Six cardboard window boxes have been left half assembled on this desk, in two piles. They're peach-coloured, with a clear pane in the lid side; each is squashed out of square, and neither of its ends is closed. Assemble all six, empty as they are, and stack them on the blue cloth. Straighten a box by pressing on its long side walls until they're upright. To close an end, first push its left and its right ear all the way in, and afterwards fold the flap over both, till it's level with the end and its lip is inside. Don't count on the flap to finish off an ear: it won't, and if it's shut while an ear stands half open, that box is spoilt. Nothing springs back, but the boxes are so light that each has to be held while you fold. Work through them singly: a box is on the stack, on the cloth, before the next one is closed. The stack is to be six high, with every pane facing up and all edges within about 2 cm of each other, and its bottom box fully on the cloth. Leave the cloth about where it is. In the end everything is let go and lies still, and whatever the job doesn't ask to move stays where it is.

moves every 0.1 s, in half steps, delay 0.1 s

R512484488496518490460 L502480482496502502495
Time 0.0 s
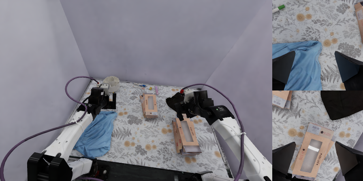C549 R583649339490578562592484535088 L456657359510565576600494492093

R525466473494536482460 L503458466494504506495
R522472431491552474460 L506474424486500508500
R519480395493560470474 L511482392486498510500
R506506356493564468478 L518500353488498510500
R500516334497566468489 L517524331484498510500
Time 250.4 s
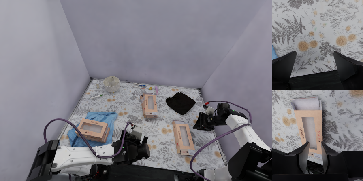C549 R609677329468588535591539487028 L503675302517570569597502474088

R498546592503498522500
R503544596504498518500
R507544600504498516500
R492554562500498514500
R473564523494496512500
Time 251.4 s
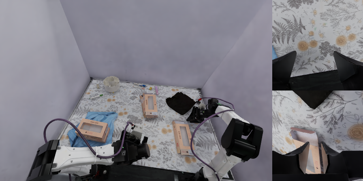C549 R608691345458584534587548486028 L503675302517570569597502474088

R486552488494496502500
R488546488494496502500
R490540488494496502500
R490536488494496502500
R488534488492498502500
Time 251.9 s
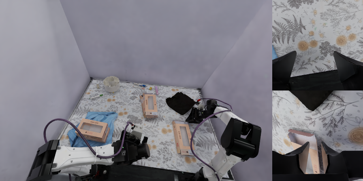C549 R608693346459584535587548487028 L502675302517570569597502474088

R488534486492498502500
R488534486492498502500
R490530486492496502500
R492520492
R496506498
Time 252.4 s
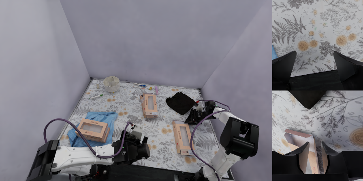C549 R607698344457585531586549486028 L502675302517570569597502474088

hold
hold
hold
hold
R512502500500502494472
R520508499496506486472
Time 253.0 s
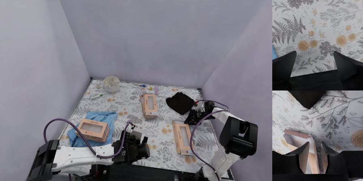C549 R606698344457585531586549486018 L502675302517570569597502474088

R524498499497508466483
R526486499497508448500
R522478497496508430500
R520470497496508424500
R514458496496508428499
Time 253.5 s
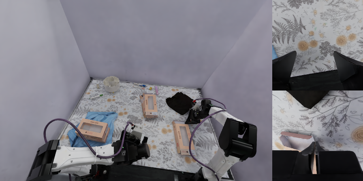C549 R606696344482594529597523488002 L502675302517570569597502474088

R506450494496508434499
R500446494497508448499
R494440496499508460499
R498426500501508476499
R504410506506510484499
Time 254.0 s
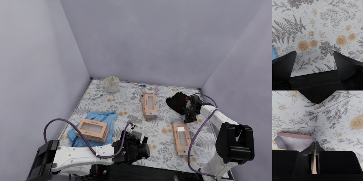C549 R602690343504597525600498491002 L502675302517570569597502474088

R502398510510508496499
R494396512512504504499
R476422509508496504499
R458448505506490504499
R438472502502482502499
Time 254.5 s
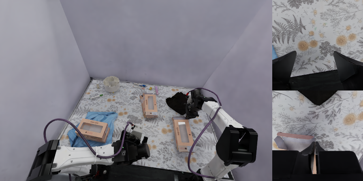C549 R600680345505596529600497492002 L502675302517570569597502474088

R428482502500478502499
R418482506502474502499
R410482510502470502499
R396484513502464500499
R382490511502460500499
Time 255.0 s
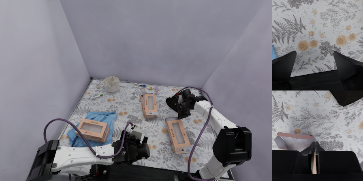C549 R580679345498596529599498514002 L502675302517570569597502474088

R370496507500456500499
R364498502500452500499
R358498500500452500499
R356498498500450502499
R358498494500450502499
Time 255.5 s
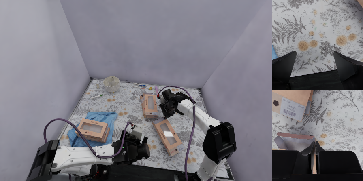C549 R554680345490596526590498543002 L502675302517570569597502474088

R362500492500452502499
R374502487500456500499
R382502485500458500499
R396502485500462500499
R408500486500466500499
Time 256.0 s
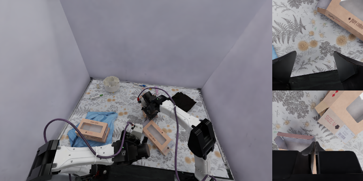C549 R527682342481596522573498568002 L502675302517570569597502474088

R422500488500470500499
R432498488500474500499
R440498490500478502499
R442496492500482504499
R464514501498488504499
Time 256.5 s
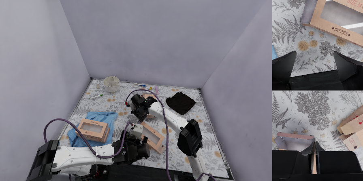C549 R513684339477596519560498580002 L502675302517570569597502474088

R482532508498494504499
R500544508492498506499
R504548506488498508499
R506536510482500512499
R508522518476502517499
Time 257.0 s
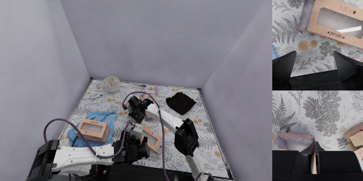C549 R511691338474596511557506582002 L502675302517570569597502474088

R509528522478504515499
R507532524480506515499
R502522514486504510525
R496508508492502508525
R492494508496502506522
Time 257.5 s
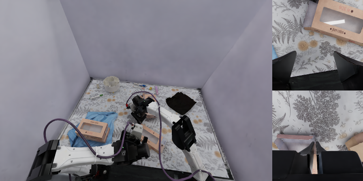C549 R513697340470595502559516579025 L502675302517570569597502474088

R492490510500502506500
R494490512
R496492508
R498494510
R500496508
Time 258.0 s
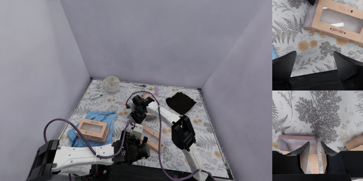C549 R511696341468595503558517579026 L502675302517570569597502474088

R502500504
R504502502
hold
hold
hold
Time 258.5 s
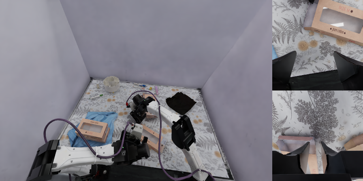C549 R512696341468595503559518579026 L502675302517570569597502474088

hold
R506488496496500500500
R514478494492498498500
R506454512498496502500 L504500498500504502500
R499436530506496506500 L508500498500510504500
R525440523518492506500 L542482499498524498500
R552452509526488503500 L580464500496540490500
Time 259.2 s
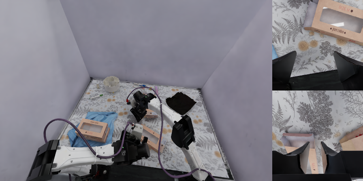C549 R513688345465594505558518579026 L503675302519571568595504469088

R613474469528488501500 L600496505496548490500
R647460458538490505500 L612532513498550492500
R629458467538494511500 L585558518502538496500
R592464488534494515500 L556570514504528498500
R534482511528492511500 L534542511504516494500
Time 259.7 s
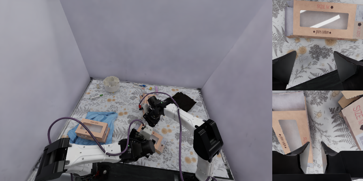C549 R538685334465593512558512580026 L515685303531573561586506449088

R510504508516490506500 L532510511504510490500
R496504504510490504500 L530492511504506488500
R494498504510492504500 L524492509502504490500
R494498500508494502500 L518494508500502492500
R496500498506494502500 L514496506500500494500
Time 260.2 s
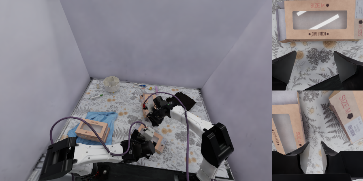C549 R539686335463592514557510582026 L517685303535571561584504446088

R498496496504496502500 L510498506
R496492498504496502500 L508500502
R496488500 L504498502
R494488500 L502498500
R496492498
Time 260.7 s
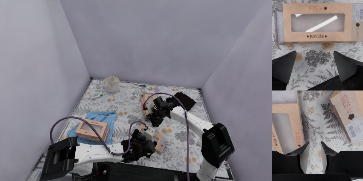C549 R539686335462591515555508583026 L519685304536571561584503446088

R498498498
hold
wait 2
R502522498506498496500 L510514492500500496500
R502540496512496492500 L520528485
R502560494510498490500 L518544486
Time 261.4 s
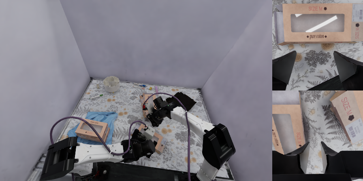C549 R539690333463592515553508584026 L520686304537571560584502446088

R502564502508500490500 L510556490498500498500
R502552510506504494500 L500550500498500500500
R502550510504506496500 L502540510
R502540504502506498500 L506530512500500498500
R500530498500504500500 L504526516
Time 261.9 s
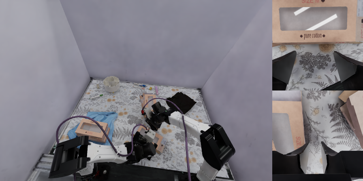C549 R538695332462591517552505585026 L521694304537572560584502446088

R500522500 L502518510
R502516502 L500512504
R500514504 L498508500
R502514502 L496508498
R502514500 L494510498
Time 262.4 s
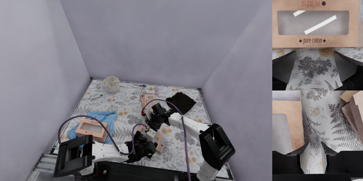C549 R538696332462591518552505585026 L522695305537571560584501446088

R504514500 L492510498
R504514500 L492510498
R504514498 L496506498
R504514498
R504512498
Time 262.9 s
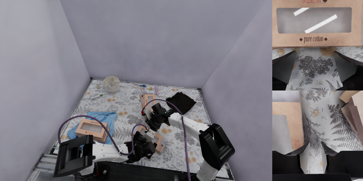C549 R537697332462591518553505585026 L521697305537571559584502446088

R504508500
hold
hold
hold
hold
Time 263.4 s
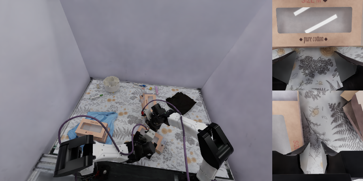C549 R538699332463591518554505584026 L521697305536572560584502446088

R498500492 L518484512502498496500
R496502484498500498500 L535470521504498490500
R491502470492498500500 L541462527508496486500
R487500460486498502500 L547454531511494480500
R483500444482494506500 L541452529511490478500
R476500431476490509500 L541448535513486476500
R466496417470478511500 L535446539517474476500
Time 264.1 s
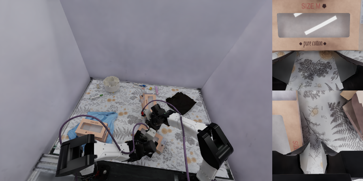C549 R538699332464591519554504584026 L522696306537571560584502446088

R453490403462468515500 L529444541521462475500
R451492405462458515500 L531446541521452477500
R451496403458452513500 L533448541521444477500
R453498405458450513500 L537450543521442477500
R451496405458452515500 L541454543521442475500
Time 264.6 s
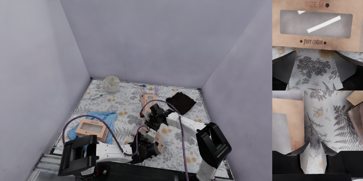C549 R537699331465593512543504590026 L521695304524571566591508458087

R451496405458456517500 L545454547523448473500
R449496405458460517500 L549456549523454471500
R452496429470466517500 L545468541517466472500
R453496453482472516500 L541480529511474474500
R459492479490476514475 L532482515507478474500
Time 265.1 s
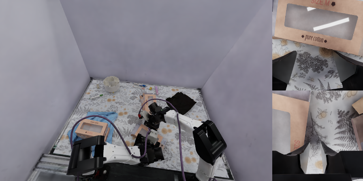C549 R537699331466594508533504594026 L521695303515572568594512467087

R468488503498480514475 L524484501503482478500
R478478517496484512484 L520470493506486482500
R497464534496490510500 L516456484506490486500
R495434548502494510500 L514438484502496488500
R499408554506498508500 L510424486500498492500
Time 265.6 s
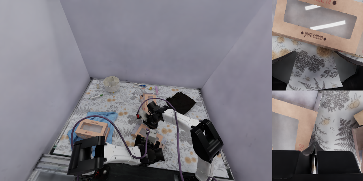C549 R533697334462593504527507596000 L523694301515572568596506472087

R501422536506498506500 L504430496500498494500
R500448516502496504500 L502444496
R508478496496494500500 L496466496
R510486494496494500500 L494478494
R506484498 L496478494
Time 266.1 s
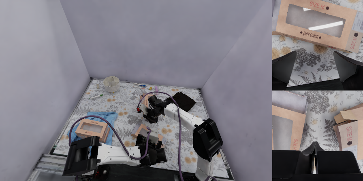C549 R533689338461592507528505596000 L523688301517571568596504472087

R504484502 L500476496
R502484504 L500476498
R498484504 L504478500
R496488502 L502488500
R496492500
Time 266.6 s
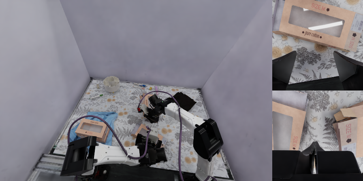C549 R534687339461592506526505596000 L523685301517571568596503473087

R496496498
R498496500
R498496500
R498496502
R498496502
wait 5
R516506500504528500524 L496518502500526502500
R534514499508554500524 L492534506500552504500
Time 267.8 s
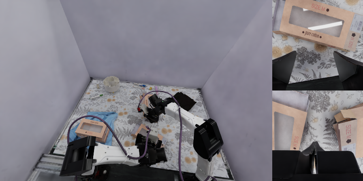C549 R534688338460591507529505596013 L523686301519571567595504469087

R546522489508562500521 L478538513500556502500
R550522489510560500500 L477524521502550494500
R530536497508542498500 L499522520500534490500
R514556498504526496500 L510538512500524494500
R502562496502516494500 L518544508498516498500
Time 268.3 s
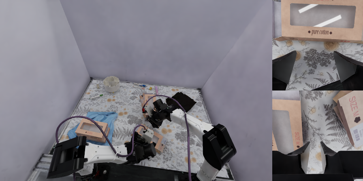C549 R539691335462591519551503586024 L518693304532572562586505450087

R500564488500510494500 L514550508498512500500
R496552486496506496500 L514530510498506498500
R494538484494502498500 L522506509498502494500
R496532488494500498500 L520498507498502492500
R500532488494502498500 L518498506498502494500
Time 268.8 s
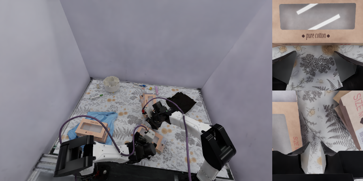C549 R538694334462590520552503585024 L520697304533572561585505448087

R500532488494502496500 L516498506498502494500
R500532488494502496500 L514498506
R502532488494502496500 L514498506
R502532488494502496500 L514498506
R502530488494502496500 L512498506
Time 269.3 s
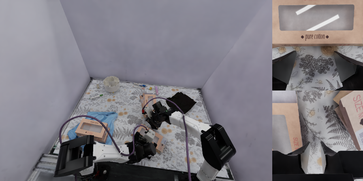C549 R538695334462590520552503585024 L520697305534572561585504448087

R504524488494500496500 L510498502
R502512494 L506498502
hold
hold
hold
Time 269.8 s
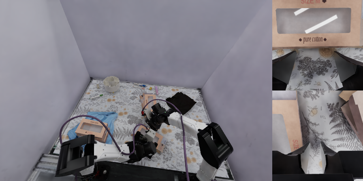C549 R538698332463591517552505585024 L522697305536571560585502447087

hold
R500496494 L506498508502498498500
R496494488 L512494518
R491494474496500500500 L519486524506496494500
R487490466492500504500 L523478527508496490500
R481490450486496506500 L525472529512492484500
R476490435480494509500 L531464539515488480500
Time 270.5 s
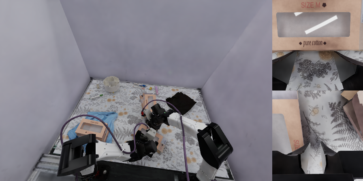C549 R538698332464592517553505585024 L523696306535571560585502448087

R468488423474486511500 L527460543519478479500
R460484411468478515500 L521458549523470479500
R456484409466472515500 L521458547523464479500
R451484407464466515500 L519460546523458479500
R451486407462462515500 L519462546523452479500
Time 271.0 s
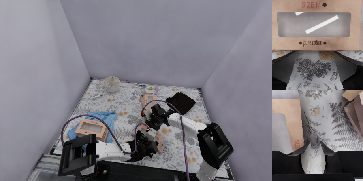C549 R538698331464592517550504587023 L522696306533571562586504450087

R451488407460460515500 L519464548523448479500
R450494409458460515500 L521464549523448477500
R450494409460460515500 L521466549523448477500
R448492407460460517500 L523468551525450475500
R447490405460460517500 L523468553527452475500
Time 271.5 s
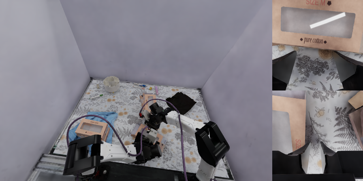C549 R537698331465593510538504592023 L522695304519572567592509463087

R447490405460464517500 L525470555527456473500
R445490403460466517500 L528470557527460473500
R448490435474472519500 L521482541521468477500
R449488465488476518500 L513494528514474482500
R456484489494478518478 L504496514510478484500
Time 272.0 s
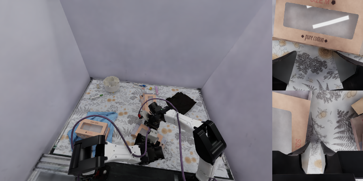C549 R537698332466594507532504595023 L521695304514572568594511469087

R464480513500482516478 L496498500506482488500
R477470525498484512486 L492484490506486492500
R501462542500490506500 L483470480506492498500
R505442548500494504500 L494444482504496498500
R507426550502498504500 L506418486502500494500
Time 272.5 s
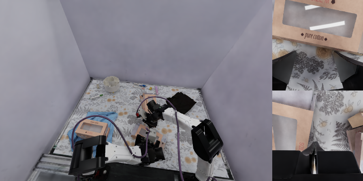C549 R532693337461592506526505596000 L523693302515572568596505474087

R507440532 L504424494502498494500
R504462512 L494448496
R510488494494496498500 L478480493
R510494492494496498500 L472498493500498508500
R506492498 L476496493500498506500
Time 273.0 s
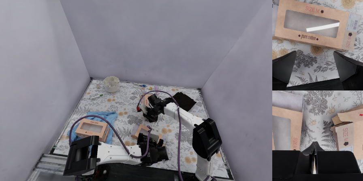C549 R532688340460592507527504596000 L526686302518571568597501474087

R504492500 L478496495
R502492502 L482496494
R502492504 L488494496
R500496502 L490498498
R500498502 L492502500
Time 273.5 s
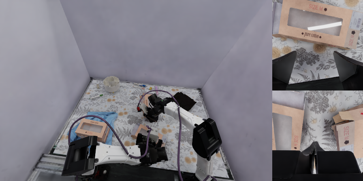C549 R533687340460592505525505597000 L524685301516571568597502475087

L494504502
L494506502
L496504502
L496504502
hold
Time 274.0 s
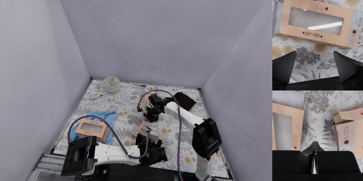C549 R533687340460592505525506597000 L523685301516572568597503475087

hold
hold
hold
hold
R520516489516526496524 L492522508500526498500
R539532477532554491524 L480546517502550498500
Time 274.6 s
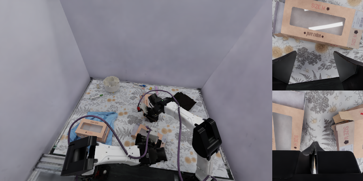C549 R534690338461592507528505596013 L521688301517571568596505471087

R541546475528552489521 L480562515500548500500
R520528497526540493500 L508554512496536498500
R487508530526524503500 L544536507496524492500
R491518520518516502500 L542536505496516492500
R494514498508508502500 L534526507496510494500
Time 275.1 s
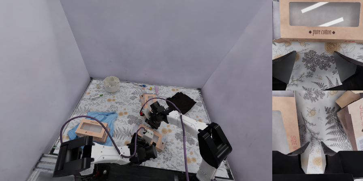C549 R538696335467592520544496590024 L518696304526571565590506457087

R490504490502502502500 L534508507496506492500
R492498492 L534498505496504492500
R494498492 L528498503494504494500
R494498494 L526500503494504494500
R494498494 L526498503494504494500
